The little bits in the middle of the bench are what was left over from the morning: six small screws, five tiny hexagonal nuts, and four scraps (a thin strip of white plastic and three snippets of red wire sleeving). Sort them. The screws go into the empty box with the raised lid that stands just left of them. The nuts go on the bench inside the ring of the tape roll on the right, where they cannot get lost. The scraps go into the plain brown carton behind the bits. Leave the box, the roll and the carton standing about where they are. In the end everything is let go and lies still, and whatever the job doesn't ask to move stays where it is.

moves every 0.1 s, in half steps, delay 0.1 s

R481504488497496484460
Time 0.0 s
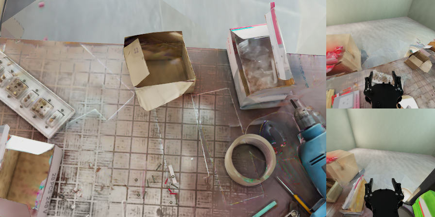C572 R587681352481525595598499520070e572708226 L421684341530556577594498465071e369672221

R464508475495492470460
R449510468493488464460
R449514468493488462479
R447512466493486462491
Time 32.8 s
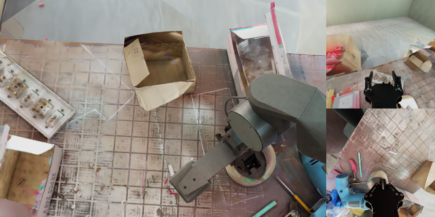C572 R534719297496600497440501580004e599621259 L421684341530556577594498465071e369672221

R545504512500496502497
R541512509500496502497
R524524504498496502497
R510530501498496502497
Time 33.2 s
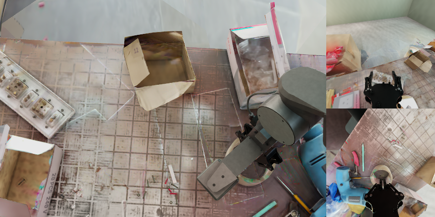C572 R542720298495600496437500578004e603621255 L421684341530556577594498465071e369672221

R502532498
R498528496
R498518498
R500516498
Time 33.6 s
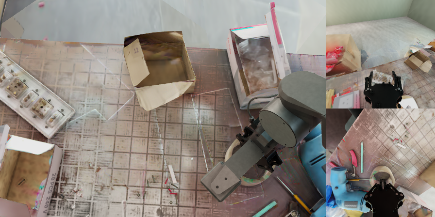C572 R542725298494600495436500577004e603623256 L421684341530556577594498465071e369672221

R500516500
R500516498
R500516500
R500516500
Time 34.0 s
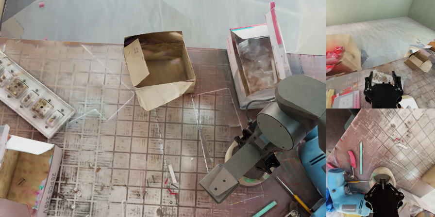C572 R542728298494600495436500577004e602625257 L421684341530556577594498465071e369672221

R500514498e504518502
R500508500e504516500
R498504500
hold
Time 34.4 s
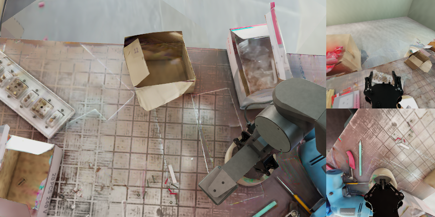C572 R542730298494600495436500577004e603627257 L421684341530556577594498465071e369672221

hold
hold
R500496502500500500514
R500496502500500500512
R502468504500500500509
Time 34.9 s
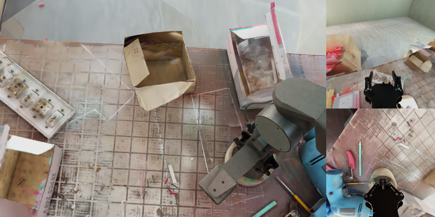C572 R542730298494600495436500577010e603626257 L421684341530556577594498465071e369672221

R504442506
R476436506504484502500
R450448500506470501500
R431476496504464500500
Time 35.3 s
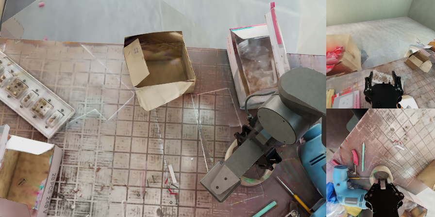C572 R540721298494600495431500572015e602623256 L421684341530556577594498465071e369672221

R427500494504464500500
R453508494502478500500e460482527
R459514493502476500500e460482525
R456518498504468498500
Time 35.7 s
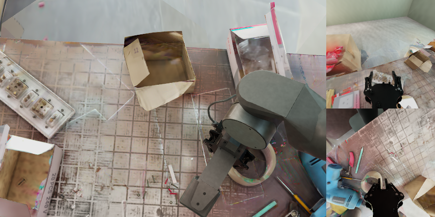C572 R528720297495600496417498556015e594620263 L421684341530556577594498465071e369672221

R449524494502464498500
R451526492502464498500
R455524494502464500500
R459524493502462500500
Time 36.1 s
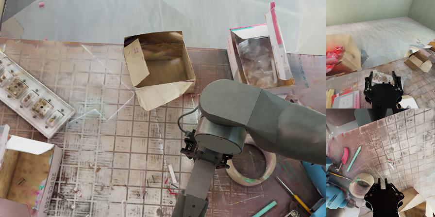C572 R519725296497600498406498533015e586620269 L421684341530556577594498465071e369672221

R466522497502464498500
R467520495502464498500
R470518497502464500500
R476516496502466500500
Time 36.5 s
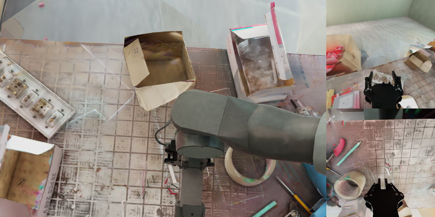C572 R512729296499600499400499507015e579622273 L421684341530556577594498465071e369672221

R484512497500480498500
R486510497500482498500
R488508497502478500500
R486508497502478500500
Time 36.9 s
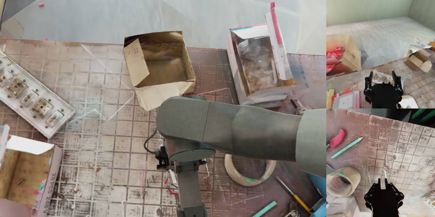C572 R509731296500600500401500489015e574623275 L421684341530556577594498465071e369672221

R492506497500486500500
R490506497500492500500
R488508499500494500500
R486508497500494500500
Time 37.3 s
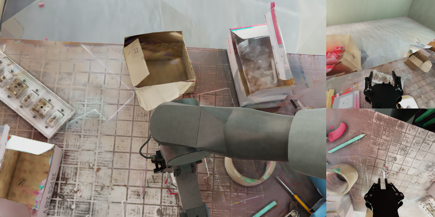C572 R507732295500600500402500480015e573624276 L421684341530556577594498465071e369672221

R492504499
hold
hold
hold
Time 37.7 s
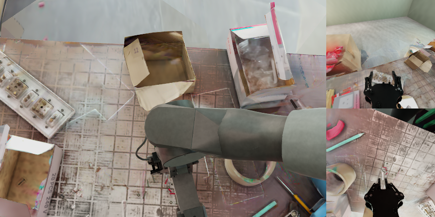C572 R506733295500600500402500478015e571624276 L421684341530556577594498465071e369672221

R500506498
R500512498
R500516496
R502518498
R502518498
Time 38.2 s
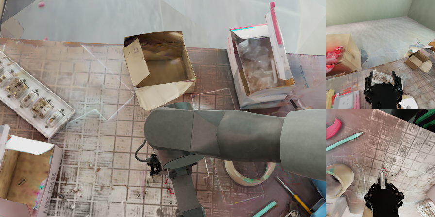C572 R505735295499600500402500478015e571626277 L421684341530556577594498465071e369672221

R504514500
R502508500
R502504500
R502504500
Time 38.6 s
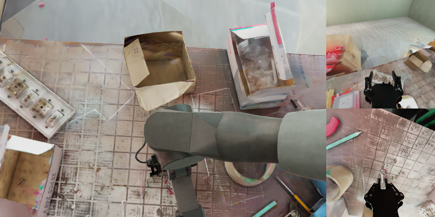C572 R505737295499600500402500478015e570627277 L421684341530556577594498465071e369672221

R504504500
R504504500
R504504500
R502504500
R502504500
R504504500498500498486
R504504500498500498486
R502502498500500500493
hold
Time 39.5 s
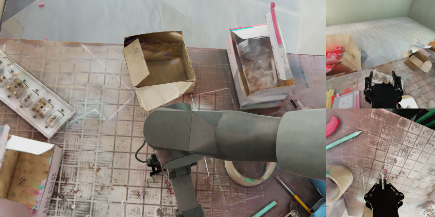C572 R505737295500600500402500478005e570627277 L421684341530556577594498465071e369672221

hold
hold
R502470498
R502438498
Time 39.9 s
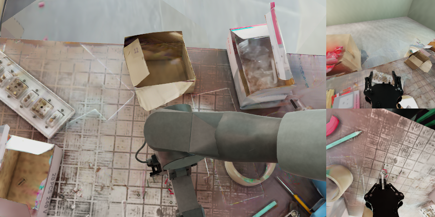C572 R506737294500600500402500478006e570626277 L421684341530556577594498465071e369672221

R497448508
R497478508
R500496502
hold
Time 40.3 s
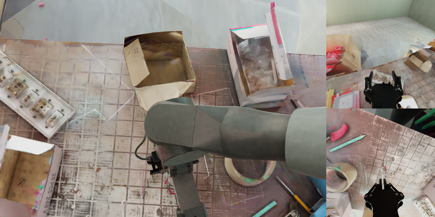C572 R506730295500600500402500478006e572622275 L421684341530556577594498465071e369672221

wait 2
R497472534502516500495
R496446567502532500495
R492432597504540502495
R493436603504540502495
R494452593506534501495
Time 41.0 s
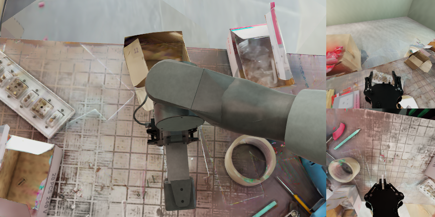C572 R505720307500600499400500500006e570619275 L421684341530556577594498465071e369672221

R495466581504530502495
R495476565502526500495
R496484567502528502495e464498507
R494490569502532502495e459504510
